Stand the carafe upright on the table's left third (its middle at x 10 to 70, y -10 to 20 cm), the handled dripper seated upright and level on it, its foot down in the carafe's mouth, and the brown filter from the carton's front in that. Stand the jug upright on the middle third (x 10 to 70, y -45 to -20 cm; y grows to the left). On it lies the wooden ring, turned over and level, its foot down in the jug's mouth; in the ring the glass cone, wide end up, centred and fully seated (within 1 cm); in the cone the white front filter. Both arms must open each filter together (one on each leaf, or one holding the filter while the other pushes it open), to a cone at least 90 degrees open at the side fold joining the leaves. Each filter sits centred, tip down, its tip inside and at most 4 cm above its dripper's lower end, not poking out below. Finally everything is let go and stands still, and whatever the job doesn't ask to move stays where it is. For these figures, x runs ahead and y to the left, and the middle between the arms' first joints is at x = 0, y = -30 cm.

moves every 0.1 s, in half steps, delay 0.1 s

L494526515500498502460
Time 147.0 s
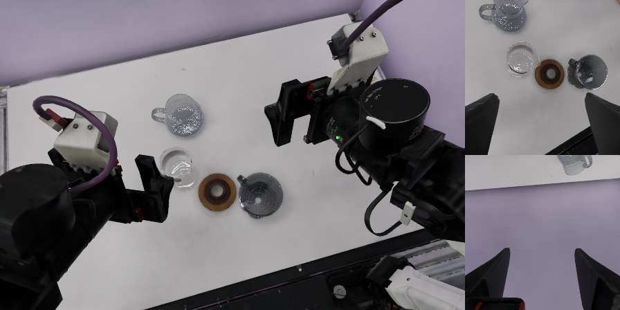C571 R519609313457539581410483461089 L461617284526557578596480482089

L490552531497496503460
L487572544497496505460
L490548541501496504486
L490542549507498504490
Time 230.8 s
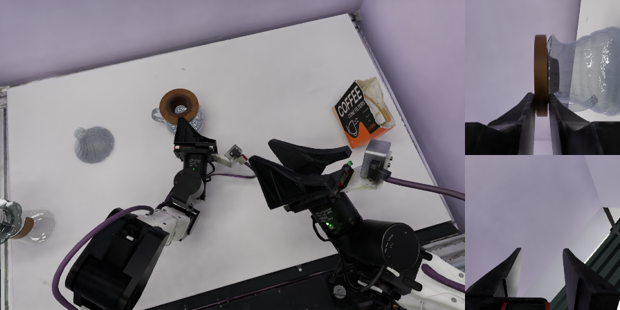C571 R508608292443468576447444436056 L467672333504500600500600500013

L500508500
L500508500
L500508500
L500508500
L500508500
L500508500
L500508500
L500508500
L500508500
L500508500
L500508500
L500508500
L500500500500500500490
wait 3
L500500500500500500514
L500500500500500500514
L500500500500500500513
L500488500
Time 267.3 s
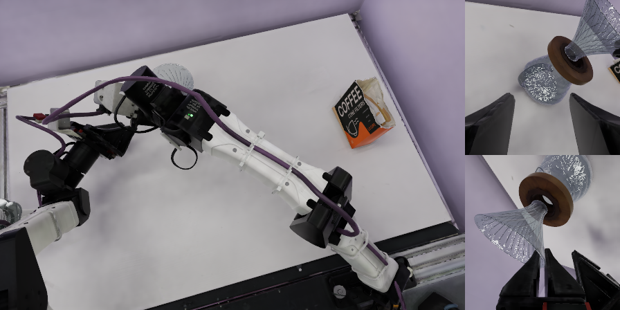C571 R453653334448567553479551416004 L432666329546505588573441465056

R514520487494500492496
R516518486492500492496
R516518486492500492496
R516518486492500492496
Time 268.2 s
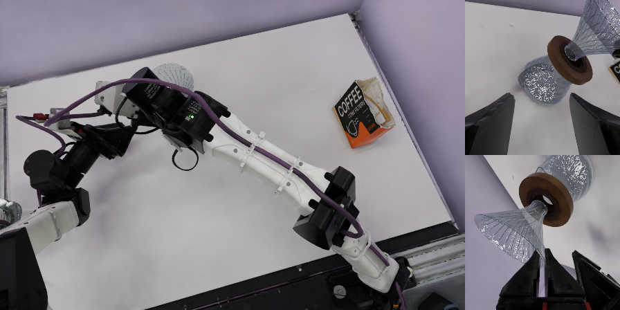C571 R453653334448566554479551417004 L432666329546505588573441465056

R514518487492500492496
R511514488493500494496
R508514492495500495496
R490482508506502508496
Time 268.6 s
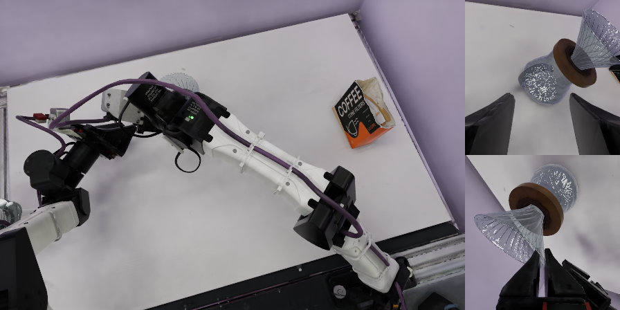C571 R457658331453573549483547413004 L432666329546505588573441465056

R483468516509502513496
R483468516510502511496
R484468514509502513496
R482468514509502513496
R484470514510500511496
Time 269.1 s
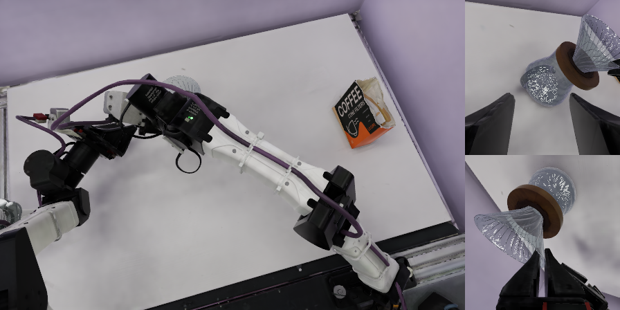C571 R457659331453574548483546413004 L432666329546505588573441465056

R484472513510500511496
R487472511508500508496
R491478510507500506496
R494482507505500503496
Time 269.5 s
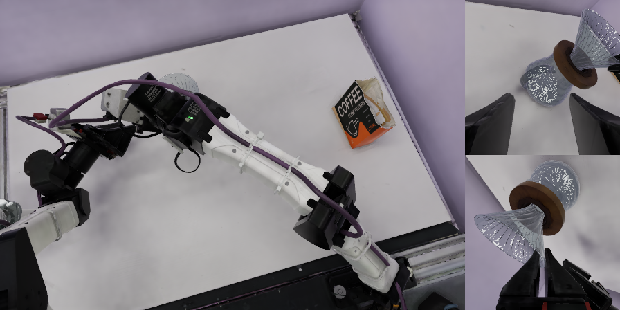C571 R456657332451571550481547414004 L432666329546505588573441465056

R499492504
hold
R504504501
R504504501
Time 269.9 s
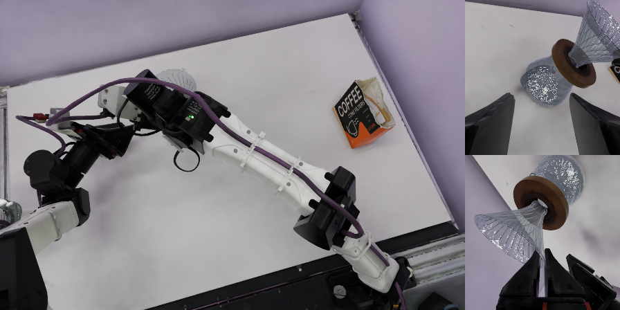C571 R455655332449570551480548415004 L432666329546505588573441465056

R504506499
R505510495
R505514495
R506516493
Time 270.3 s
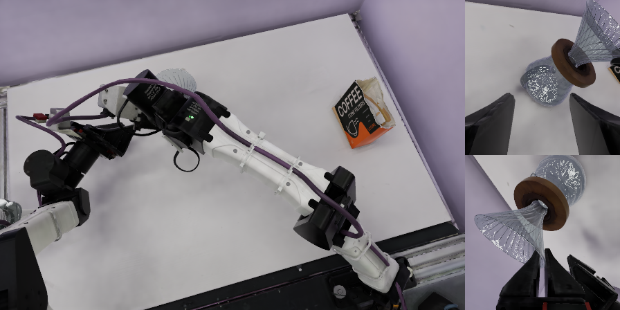C571 R455656333450570551480548415004 L432666329546505588573441465056

R506506493
R503496495
R504500493
R504504493
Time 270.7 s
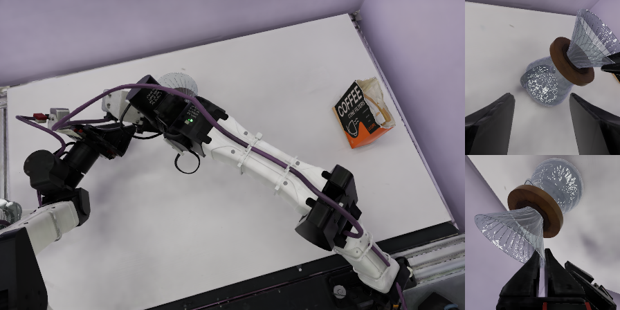C571 R455659333451570552480549415004 L432666329546505588573441465056

R504508493
R500500500500500500496
R500500500
hold
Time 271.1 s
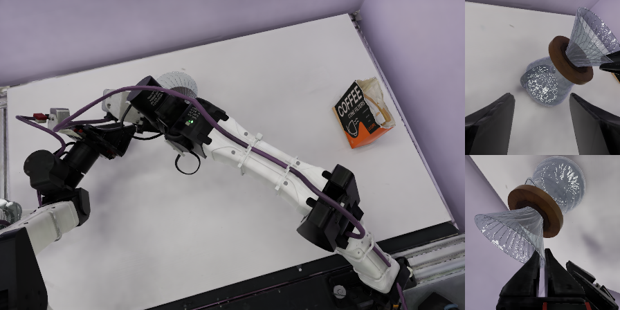C571 R455660333450569553479550416004 L432666329546505588573441465056

hold
hold
R502504499
R503506497
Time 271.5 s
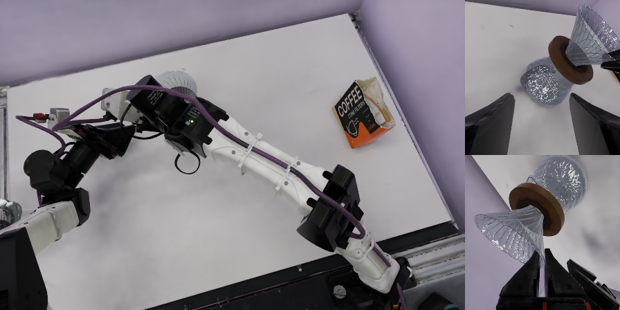C571 R455658333449568553479550416004 L432666329546505588573441465056

R503508497
R503512497
R503512497
R500510498
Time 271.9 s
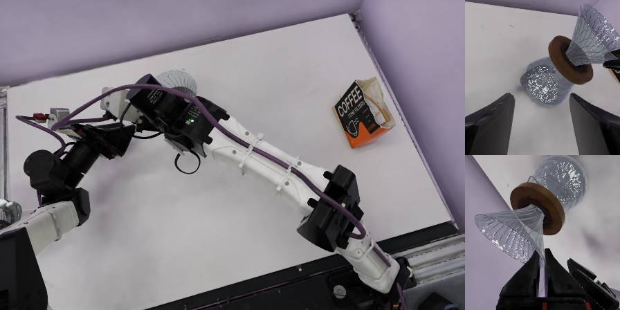C571 R455658333450568553479550416004 L432666329546505588573441465056

R500512498
R500512500
R500512500
R498510500
R500508500
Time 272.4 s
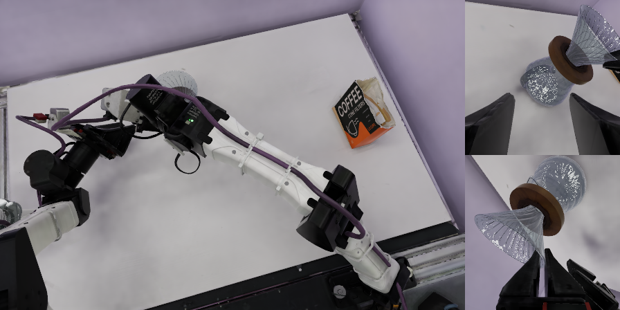C571 R455658333450569553479550416004 L432666329546505588573441465056

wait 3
R501500496
R501500494
R502500492
R502500490
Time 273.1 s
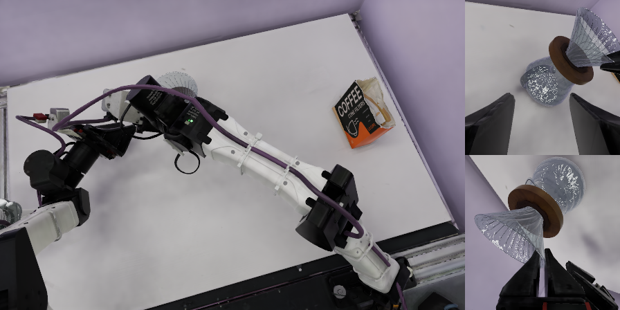C571 R455659333451569552480550416004 L432666329546505588573441465056

R502498490
R503498488
R505498487
R505498487
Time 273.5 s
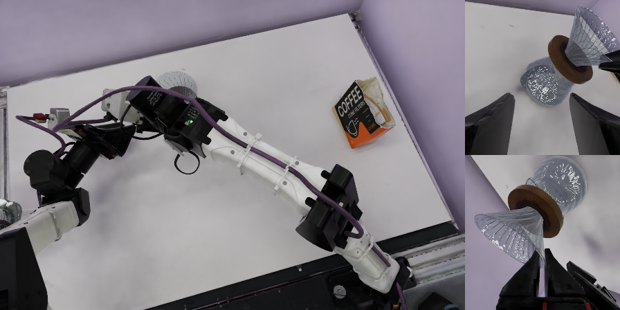C571 R455660334450568553479550416004 L432666329546505588573441465056

R505498487
R505498487
R505498489
R505498489
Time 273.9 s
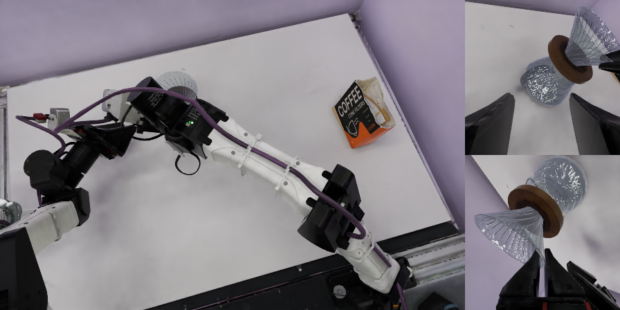C571 R455660334450568554479551416004 L432666329546505588573441465056

R504498491
R504498491
R504498493
R503498495
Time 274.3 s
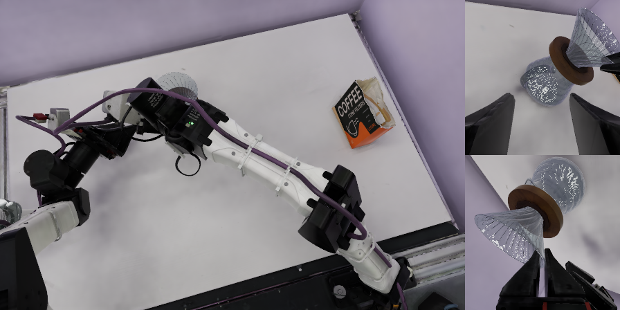C571 R455660333450569553480550416004 L432666329546505588573441465056

hold
hold
hold
hold
